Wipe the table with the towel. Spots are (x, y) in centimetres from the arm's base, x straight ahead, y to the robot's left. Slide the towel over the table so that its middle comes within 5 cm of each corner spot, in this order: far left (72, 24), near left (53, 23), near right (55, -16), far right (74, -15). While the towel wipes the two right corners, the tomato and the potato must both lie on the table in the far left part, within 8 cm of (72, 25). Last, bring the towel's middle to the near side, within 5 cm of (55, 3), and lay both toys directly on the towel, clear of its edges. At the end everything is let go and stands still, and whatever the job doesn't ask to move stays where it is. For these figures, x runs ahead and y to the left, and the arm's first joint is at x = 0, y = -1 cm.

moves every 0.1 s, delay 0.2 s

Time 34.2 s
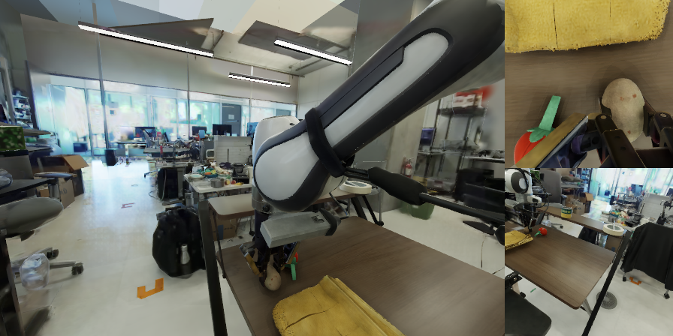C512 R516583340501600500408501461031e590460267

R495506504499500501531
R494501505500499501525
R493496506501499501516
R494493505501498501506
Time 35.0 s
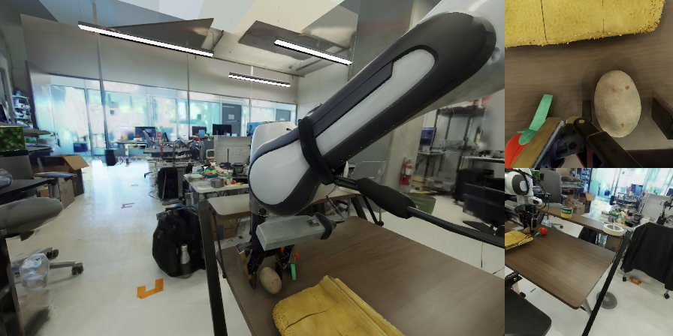C512 R513586341500600500408500461062e589464267

R502500499
R502500498
R502500498
R502500498
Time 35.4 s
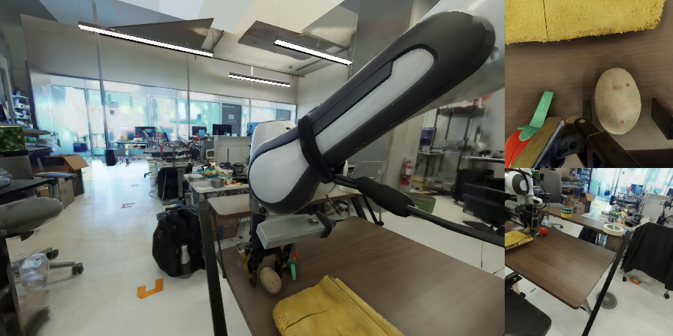C512 R514585341500600500408500461061e589464267

R502500498
R502500498
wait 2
R500498500
R500497500
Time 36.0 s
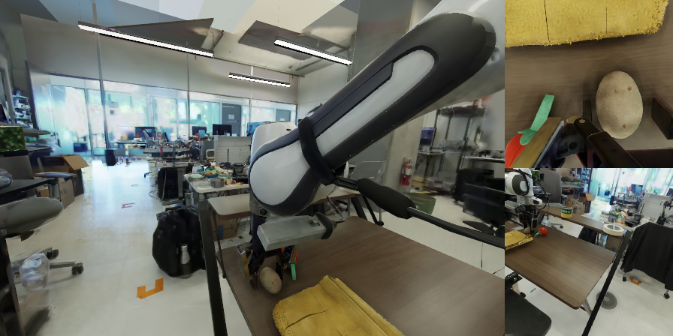C512 R514586341500600500408500461061e589464267

R500497500
R500498500
hold
hold
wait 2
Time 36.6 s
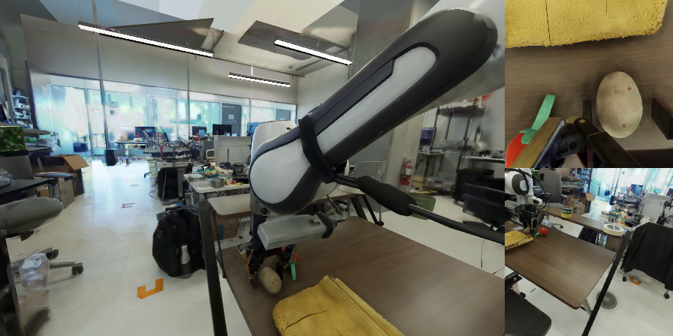C512 R514585341501600499408500461061e589463267

hold
hold
hold
hold
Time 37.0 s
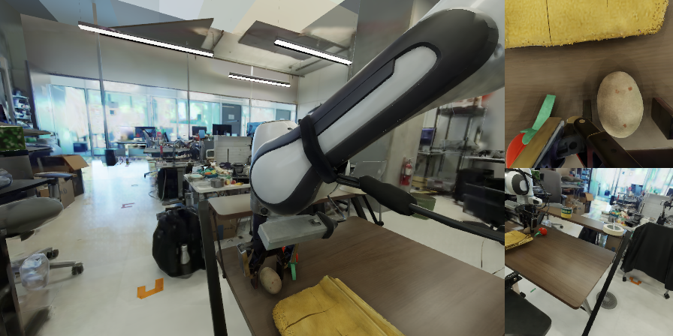C512 R514585341500600500408500461061e590463267

R499487500
R499474500
R502454497
R506439493
R522441476498500499505
R539449459498499498505
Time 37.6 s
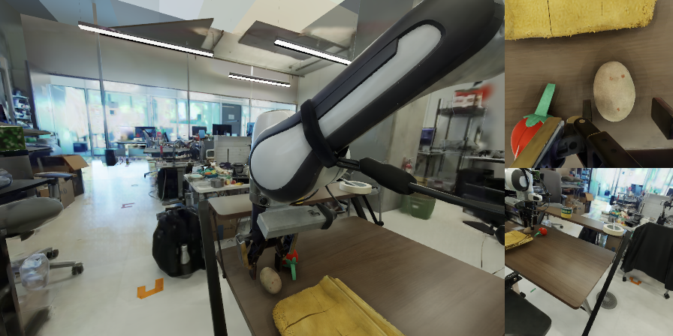C512 R513579342499600501408499461061e590458266

R554469443498499498509
R563485434498498498505
R570502427498498497509
R573513425498498497505
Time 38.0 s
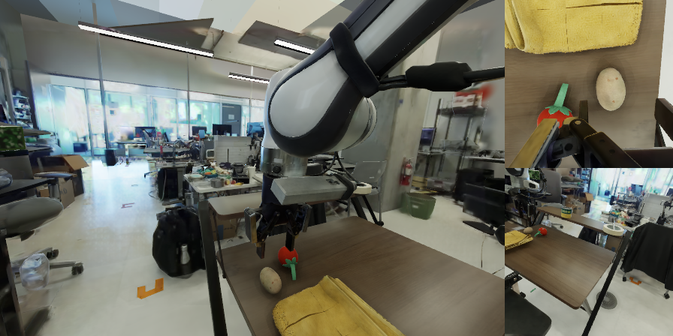C512 R519564335498600501408498461069e594439262

R560522439499498498500
R543524456500497499500
R524521476
R510518490
